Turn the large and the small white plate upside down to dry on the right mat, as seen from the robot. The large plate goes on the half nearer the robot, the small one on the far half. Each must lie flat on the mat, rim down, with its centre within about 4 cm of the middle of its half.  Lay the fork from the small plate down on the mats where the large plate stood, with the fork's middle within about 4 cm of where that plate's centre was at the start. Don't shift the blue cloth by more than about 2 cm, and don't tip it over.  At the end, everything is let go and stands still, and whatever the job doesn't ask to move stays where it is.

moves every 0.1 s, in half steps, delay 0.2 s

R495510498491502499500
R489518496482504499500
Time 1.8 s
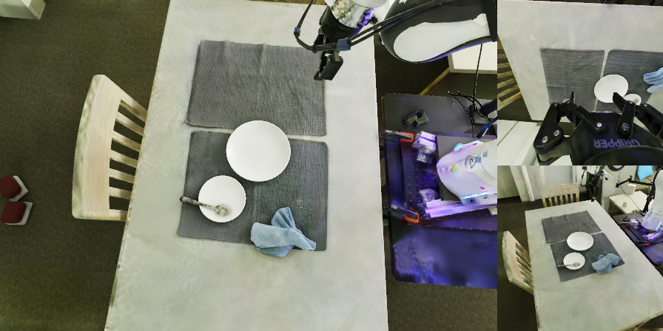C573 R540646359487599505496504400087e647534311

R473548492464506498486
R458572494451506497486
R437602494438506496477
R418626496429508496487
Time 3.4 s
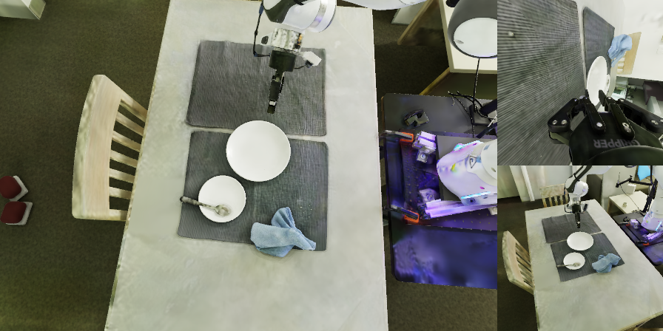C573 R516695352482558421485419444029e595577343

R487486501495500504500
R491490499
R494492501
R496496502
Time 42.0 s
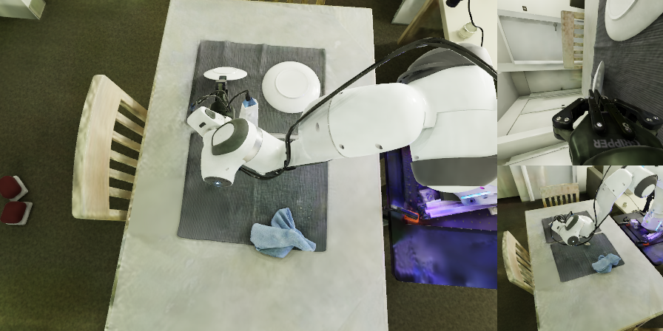C573 R480686375498524597500597476009e576597300

R499526478490500498509
R499536477485500500509
R499550478476500499512
R501560482470502500505
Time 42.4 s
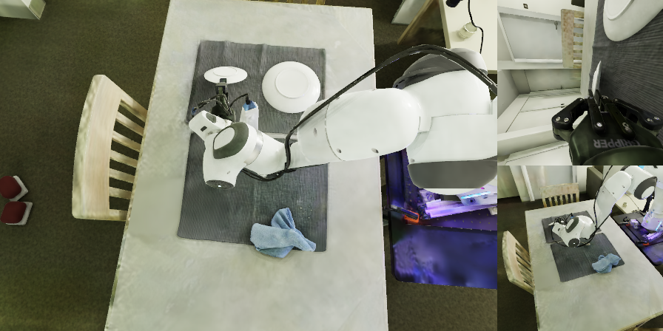C573 R480689374497524597501597476019e576599300

R502562490465502500508
R503558497462504499500
R502548495467502499505
R502540490469502498500
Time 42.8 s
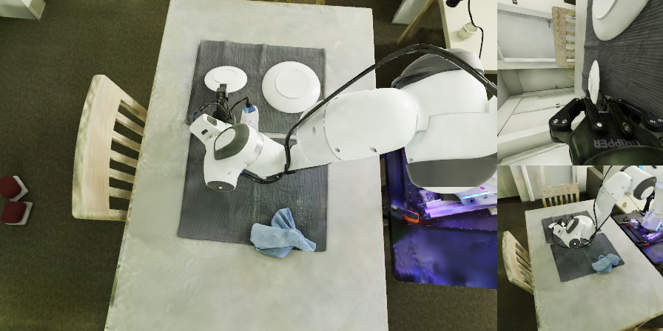C573 R480696372497533594501594467027e576599301

R502524473476502499500
R503514455480502498500
R503492440484502498500
R504474429486502497500
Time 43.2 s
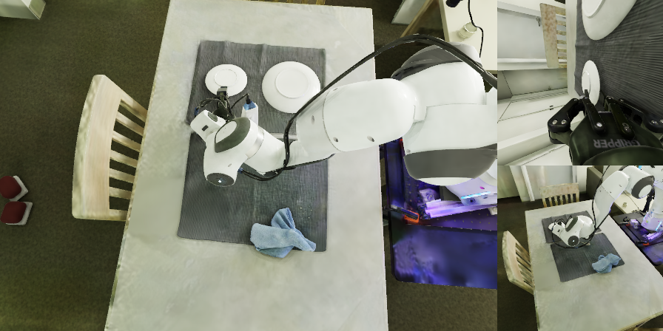C573 R479700371497540591501591460030e576599302

R507438430488502498517
R513408434490504498517
R519382444489504496540
R529368451489504494530
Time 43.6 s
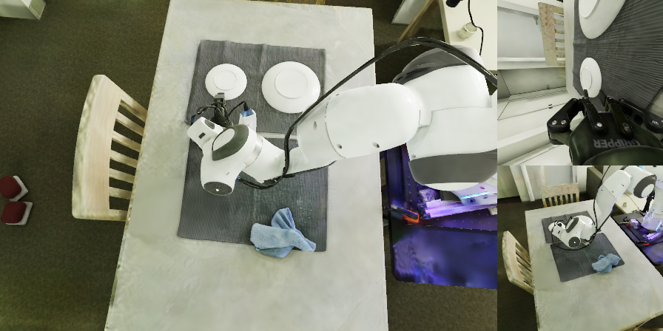C573 R477695363495541591500591459042e577596300

R535380459487504495538
R539396464487504495529
R542436471487504495519
R541470478489504494510
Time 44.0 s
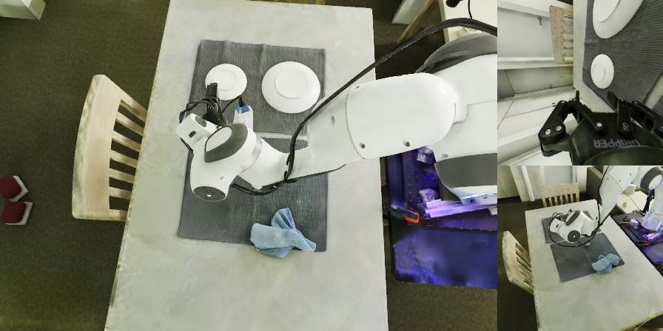C573 R475676359495541591499591459077e580587298

R539494483489504494500
R535504485491504493500
R532506484491502493500
R528502484491502495500
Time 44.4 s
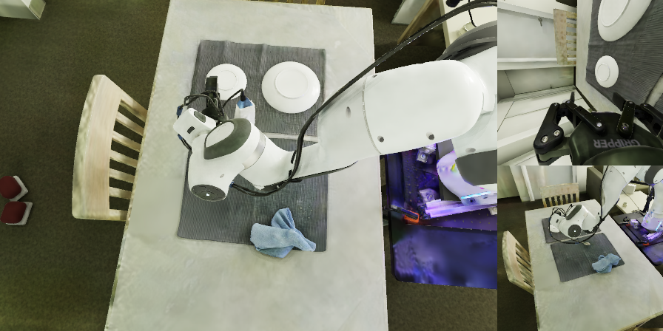C573 R477672358496542591500591458087e582581297

R524498485491502495500
R518494490492502497500
R512494497
R505498502
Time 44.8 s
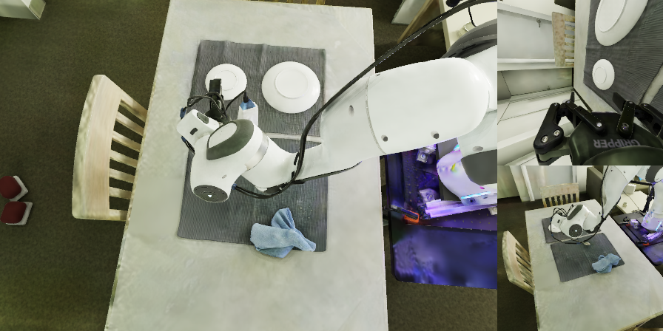C573 R479673356498545589501589455087e583580297

R502504504
R497508503
R494508502
R493506503
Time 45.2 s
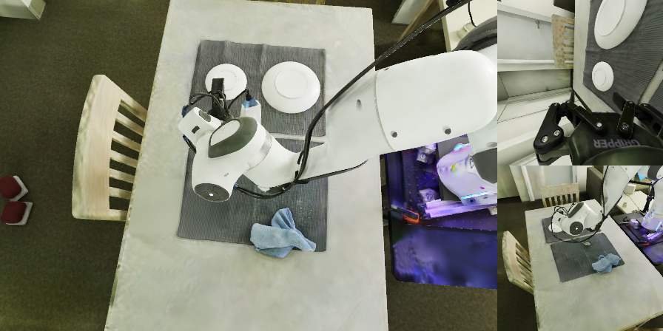C573 R481672356499546589502589454087e584577297

R492504501
R490504502
R491504499
R491504499
R489504500
R490504502
R492502501
R493502503
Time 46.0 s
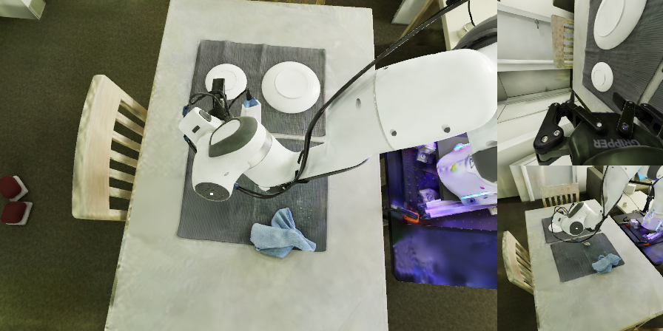C573 R481672356499546589502589454087e584578298

R494502502
hold
hold
hold
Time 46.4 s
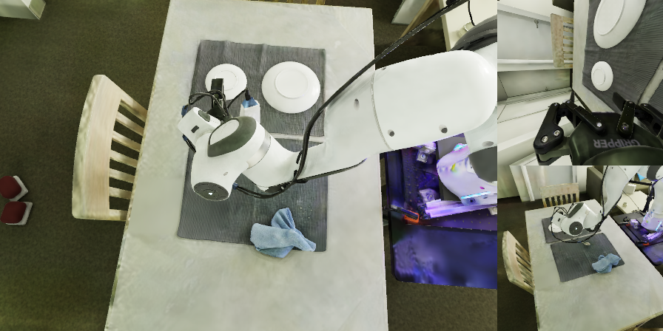C573 R480673356499546589501589454087e583578298

hold
hold
hold
hold
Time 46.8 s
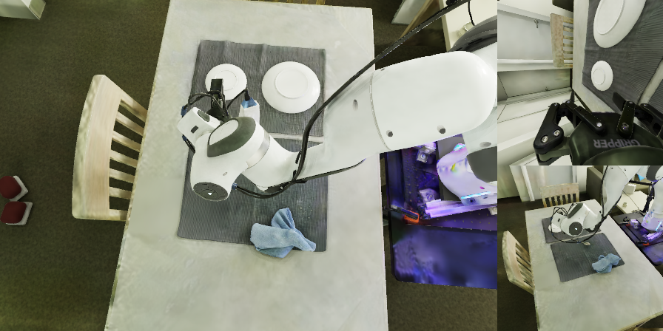C573 R480673356498546589501589454087e583579298

hold
hold
hold
hold
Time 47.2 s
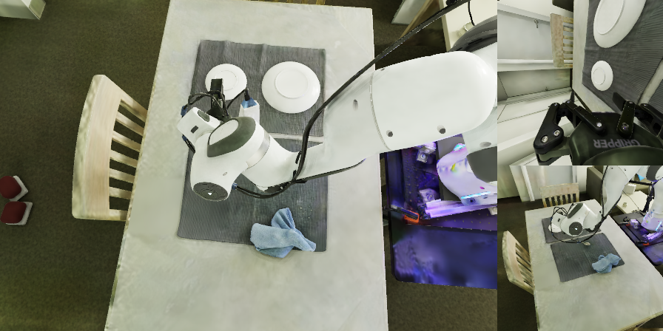C573 R480673356499546589501589454087e583579298

hold
hold
hold
hold
